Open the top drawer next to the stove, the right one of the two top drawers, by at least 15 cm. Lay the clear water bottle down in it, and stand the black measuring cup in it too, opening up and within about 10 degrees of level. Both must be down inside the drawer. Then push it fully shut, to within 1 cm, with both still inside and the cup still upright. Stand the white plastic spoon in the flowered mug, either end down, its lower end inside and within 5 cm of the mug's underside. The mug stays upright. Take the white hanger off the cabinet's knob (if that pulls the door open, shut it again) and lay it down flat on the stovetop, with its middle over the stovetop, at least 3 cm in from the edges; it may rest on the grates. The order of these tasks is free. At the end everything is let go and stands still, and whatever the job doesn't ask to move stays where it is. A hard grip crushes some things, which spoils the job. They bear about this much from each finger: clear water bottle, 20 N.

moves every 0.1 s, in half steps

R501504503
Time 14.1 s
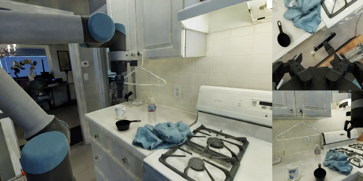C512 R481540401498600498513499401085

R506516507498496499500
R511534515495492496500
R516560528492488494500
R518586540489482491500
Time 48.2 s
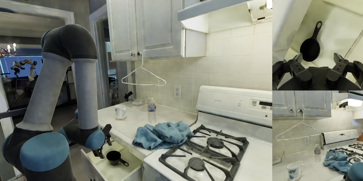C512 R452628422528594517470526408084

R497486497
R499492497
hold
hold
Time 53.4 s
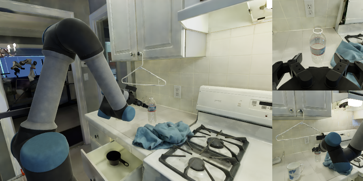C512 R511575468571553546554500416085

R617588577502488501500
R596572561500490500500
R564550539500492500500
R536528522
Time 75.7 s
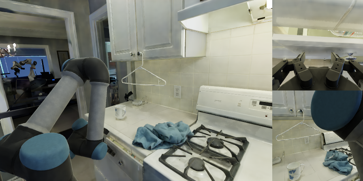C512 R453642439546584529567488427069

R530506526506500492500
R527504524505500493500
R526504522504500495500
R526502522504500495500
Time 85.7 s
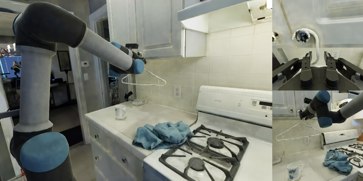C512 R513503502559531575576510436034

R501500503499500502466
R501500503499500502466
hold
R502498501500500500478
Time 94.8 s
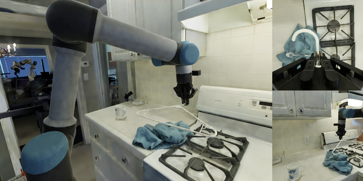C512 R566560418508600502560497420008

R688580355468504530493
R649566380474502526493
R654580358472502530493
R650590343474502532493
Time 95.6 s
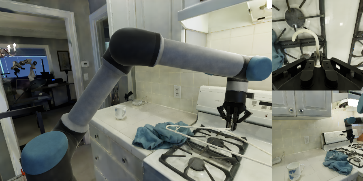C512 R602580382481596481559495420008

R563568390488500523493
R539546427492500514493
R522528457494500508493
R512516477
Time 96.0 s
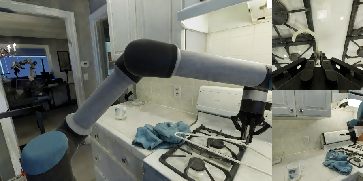C512 R607585372475594477560497420008

R506510490
R504506495
R503504499
R503504499
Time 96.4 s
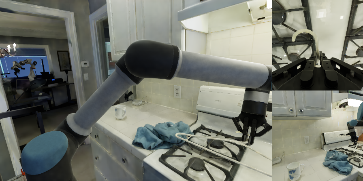C512 R608586371474594476560496420008

hold
R504540500
R508612497
R507648494
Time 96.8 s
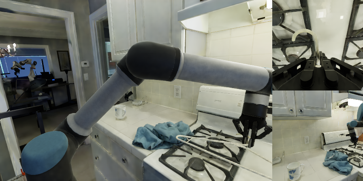C512 R609591370474593476560496420008

R504632495
R500596496
R497556497
R496528498
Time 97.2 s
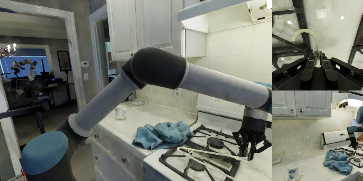C512 R610604370474594476560496420008

R498514499
R498508499
R498504499
hold
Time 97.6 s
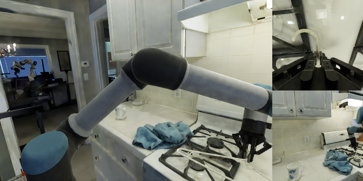C512 R609605370474594476560496420008

hold
hold
hold
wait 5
R500496500500500500514
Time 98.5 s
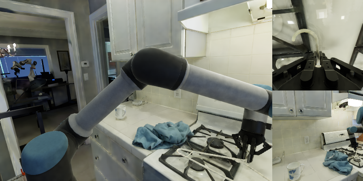C512 R609606370474593476560496420008

R500496500500500500513
R502496501500500500513
R502496501500500500513
R502498501500500500507
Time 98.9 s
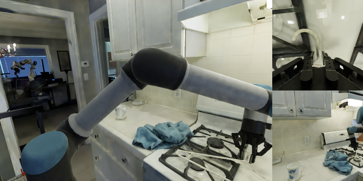C512 R609606370473593476560497420021

hold
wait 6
R500490500
R500478500
R500476500
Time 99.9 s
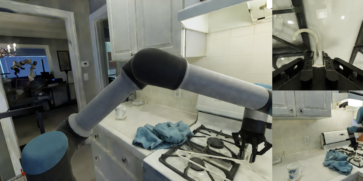C512 R609605370473593476560497420021

R500466500
R500458500
R500452500
R500448500
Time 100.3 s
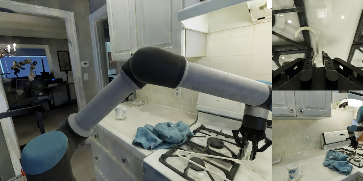C512 R609601370473593476560497420021

R500456500
R502454501
R502452501
R502460501
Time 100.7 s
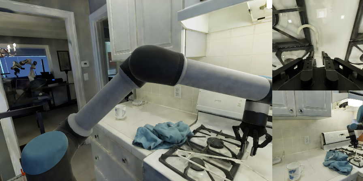C512 R609596370473593476560497420021

R502468501
R500478500
R500484500
R500488500
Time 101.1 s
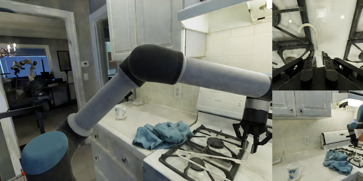C512 R609594370473593476560497420021

R500490500
R502492501
R502494501
hold
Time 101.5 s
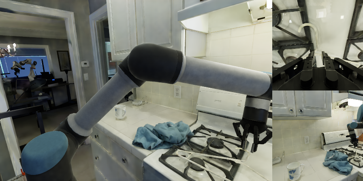C512 R609593370473593476560497420021

hold
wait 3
R497502503502498501500
R490498513504490500500
R481492531508480501500
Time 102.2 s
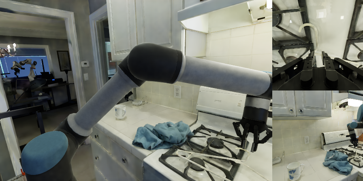C512 R609592370474594476561497421021

R468484552513468501500
R453476571516454502500
R438470591521440502500
R423464607524428504500
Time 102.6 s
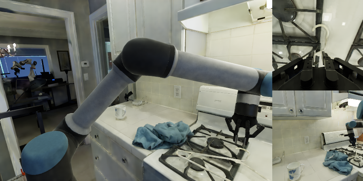C512 R604589378477595478573502432021

R408460618527418503500
R393458627529410503500
R378458631531402504500
R367460633532396502500
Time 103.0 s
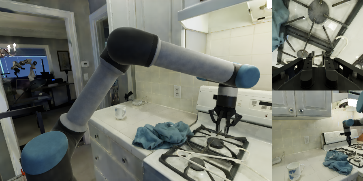C512 R595585390482597482590509458021

R358462629530394502500
R351464624530392500500
R348468616529394499500
R347472608527396498500
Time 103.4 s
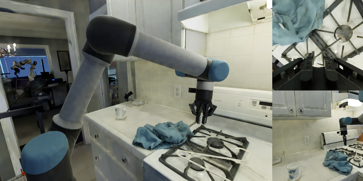C512 R576579407489599489599512508021

R350476596523400497500
R357482584521408496500
R369486571519416497500
R385490558516428498500
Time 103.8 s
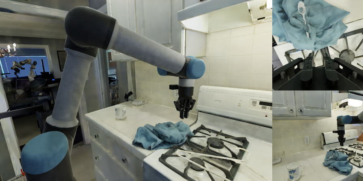C512 R559576418494600495589508546021

R405494545512442496500
R429498531510458498500
R453500519505472498500
R471502512503484499500
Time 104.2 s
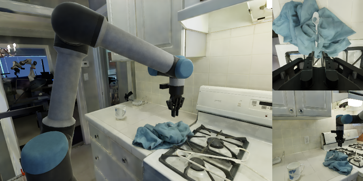C512 R550575422496600498578504562021

R484504506500492500500
R490504502
R495504502
R496504500
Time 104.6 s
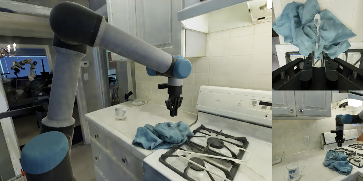C512 R549575423496600498577504564021

R496504500
R498504499
hold
hold
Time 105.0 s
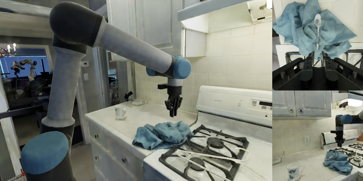C512 R548575423496600498576504564021

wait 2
R500534500
R494596500500500504500
R489628500
R489614500
R492584499
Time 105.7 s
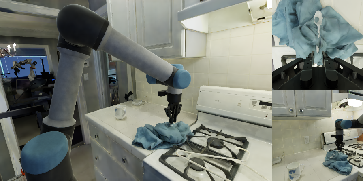C512 R547587423495600498576505565021

R494550500
R496528498
R498512499
hold
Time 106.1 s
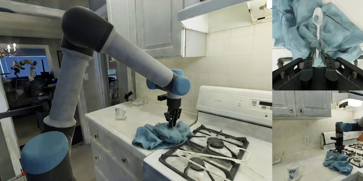C512 R547592423495600498576505565021

hold
R500494500
R500494500
R500494500
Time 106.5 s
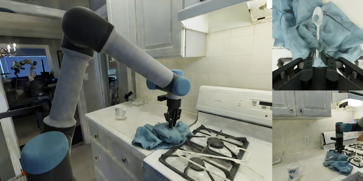C512 R547592423494600498576506565021

R500494500
R502494501
R502494501
R502494501
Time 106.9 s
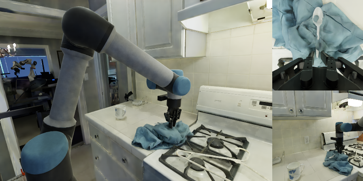C512 R546592423493600498576506565021

R502496501
R502496501
hold
R502498501500502500479
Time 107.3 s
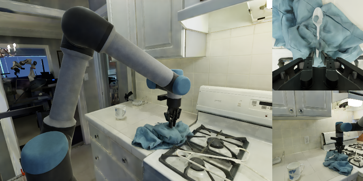C512 R547592423494600498576506565021

R502500501500500500479
R502500501500500500479
hold
R500502500500500500491
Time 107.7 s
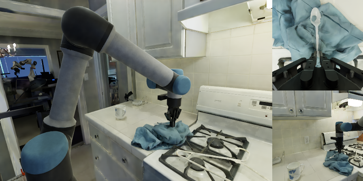C512 R547591423494600498576506564008

R498502499500500500493
R498502499500500500493
R498502499500500500493
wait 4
R498490499
R498478499
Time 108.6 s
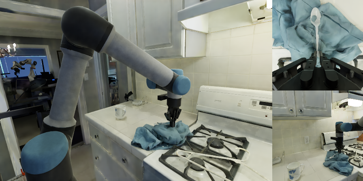C512 R547591423494600498576506564008

R498466499
R500464500
R502458501
R504452502
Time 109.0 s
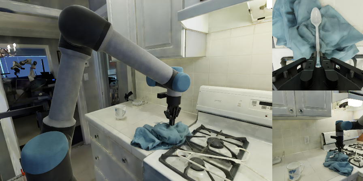C512 R546589423494600498576506564008

R504448502
R504454502
R504464502
R504476502
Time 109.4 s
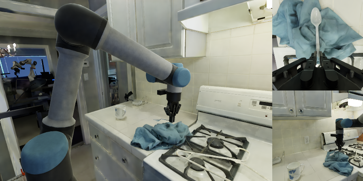C512 R546584423493600498576506564008

R504484502
R506488502
R504490502
R504494502
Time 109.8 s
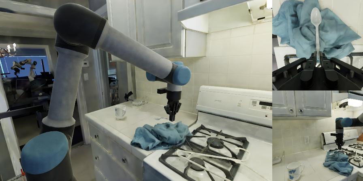C512 R546582423494600498576506564008

hold
hold
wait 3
R497500507496498498493
R488496530492490494493
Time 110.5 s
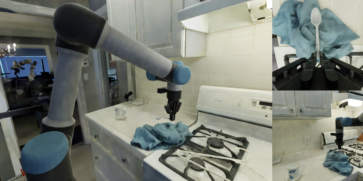C512 R547581423494600498576506564008

R473486565483480489493
R455474609476466479493
R429460655469454470493
R403444696462442461493
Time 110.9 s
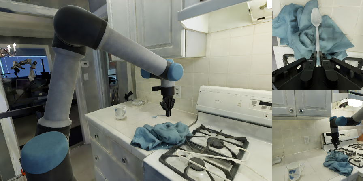C512 R543579432501600491570506571008

R372426730462434450493
R392438687469448459493
R367426700472444454493
R339412710476442449493
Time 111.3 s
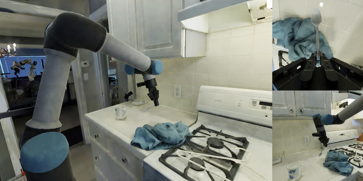C512 R529569459525594479550506586008

R366430667483454458493
R333416682485450453493
R307406682489450448493
R343424643491460459493
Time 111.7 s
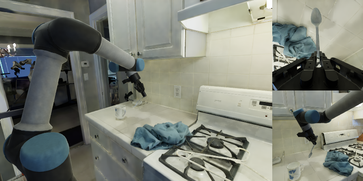C512 R510559481548586481532504595008

R322418643494458456493
R321418629497460460493
R324422615499464461493
R354438591500470470493
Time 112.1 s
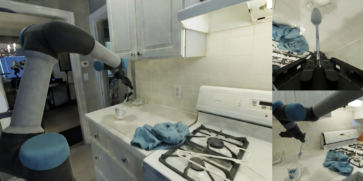C512 R489548497564576489516501599008

R397458561500480478493
R435478536499488487493
R466492520499494493493
R483500510
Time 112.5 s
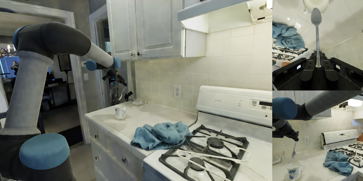C512 R480544502570571493510500600008

R491504505
R495506502
R497506501
R497504501
